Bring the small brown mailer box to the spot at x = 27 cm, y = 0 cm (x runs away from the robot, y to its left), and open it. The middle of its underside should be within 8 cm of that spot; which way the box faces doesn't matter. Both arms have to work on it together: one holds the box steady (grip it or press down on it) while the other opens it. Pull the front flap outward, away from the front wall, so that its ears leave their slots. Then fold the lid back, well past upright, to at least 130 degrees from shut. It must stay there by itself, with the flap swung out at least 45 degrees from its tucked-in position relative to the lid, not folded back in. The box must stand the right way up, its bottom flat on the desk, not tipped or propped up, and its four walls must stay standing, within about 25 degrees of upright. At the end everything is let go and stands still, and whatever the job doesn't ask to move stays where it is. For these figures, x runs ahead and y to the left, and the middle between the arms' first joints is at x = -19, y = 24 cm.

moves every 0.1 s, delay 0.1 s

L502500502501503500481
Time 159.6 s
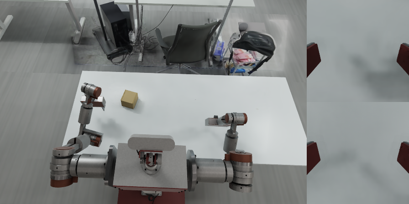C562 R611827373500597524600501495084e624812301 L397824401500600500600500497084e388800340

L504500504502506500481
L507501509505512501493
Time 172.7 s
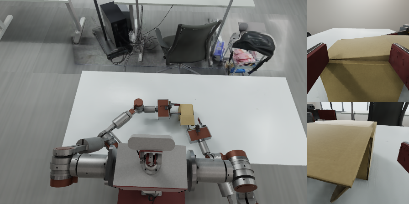C562 R574821382476515596597500524085e622805232 L553818401600500503503500400066e422799340

R498458524504501501500
R498461529
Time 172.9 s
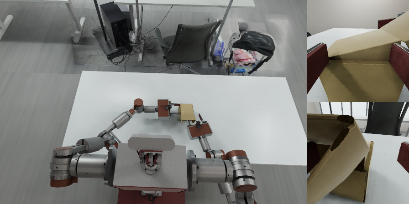C562 R574812387477512597597499523085e619807236 L553818401600500503503500400066e422799340

R499468531
R499474532
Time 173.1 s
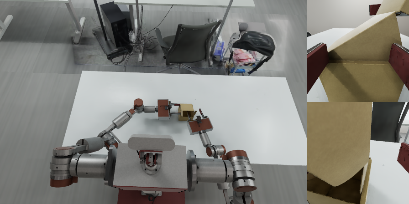C562 R574804393477511597597500523085e616811242 L553818401600500503503500400066e422799340

R499495524
R499513515
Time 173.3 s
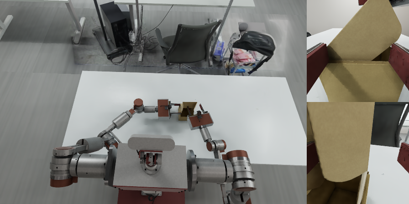C562 R574800400477510597597500523085e614814249 L553818401600500503503500400066e422799340

R499513517
R498507522499499499500
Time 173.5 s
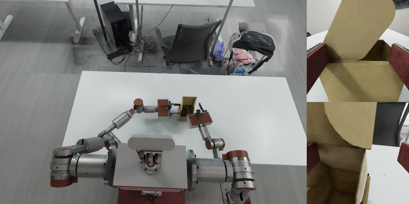C562 R573803403478511597597500523085e613815253 L553818401600500503503500400066e422799340

R498498533495500498500
R497492543492500497500e468511552
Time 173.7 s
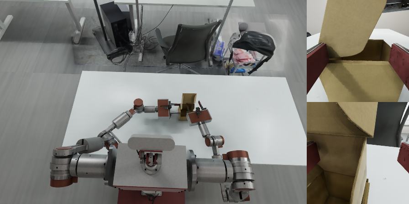C562 R573804408477513596597500523085e612816259 L553818401600500503503500400066e422799340

R497498545490500497500
R497506542487500497500
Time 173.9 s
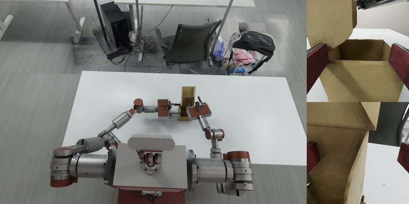C562 R573804418477521595597498523085e607818271 L553818401600500503503500400066e422799340

R497510532488500497500
R498511523491500498500
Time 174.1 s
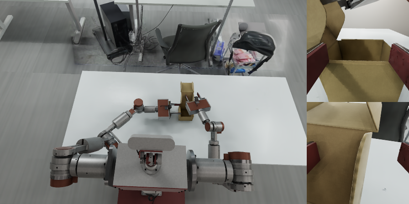C562 R573806426478531593597499524085e602819282 L553818401600500503503500400066e422799340

R499511515493500498500
R499508510495500499500 L500502500
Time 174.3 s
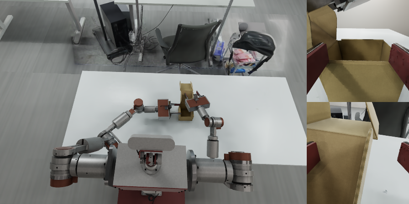C562 R573809430479537590597499524085e600818289 L553818401600500503503500400066e422799340

R500504505
hold
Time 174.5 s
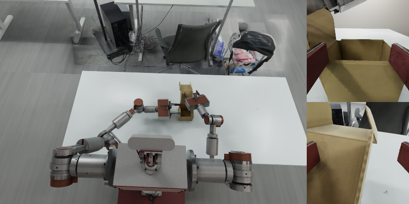C562 R573810432479540589597499524085e600818292 L553818401600500503503500400066e423799340

hold
hold
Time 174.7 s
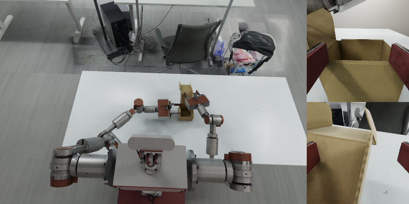C562 R573810432479540589597499524085e600818292 L553818401600500503503500400066e423799340

R500493494 L499497500500500500518
R501486488 L498492500500500500518
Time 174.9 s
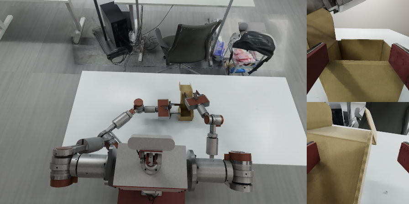C562 R573810432479540589597499524085e600818292 L553818401600501503503500400072e422799340

R502479482 L492489500500500501505
R502474478499499500500 L487487499
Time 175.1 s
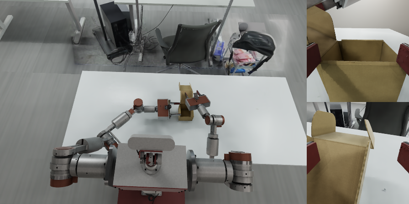C562 R573806429479540589597499524085e600818291 L552817401600501503503500400083e420800341

R505474477500497500500 L474487499
R508474478502496500500 L463487498e457504501
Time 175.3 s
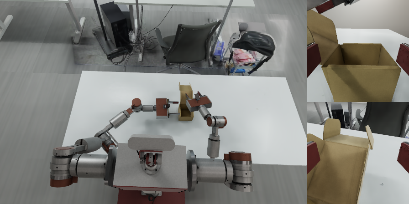C562 R573800423477540589597500525085e600818291 L548813401600502503503500400083e415801341

R508480481503497500500 L466492498e462502500
R507485485503497500500 L473494499
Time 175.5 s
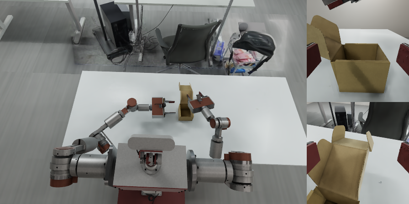C562 R574794419475539589596500528085e604818290 L540811401600502503503500400083e407802341

R504493492 L486497500
R502498498 L496500500
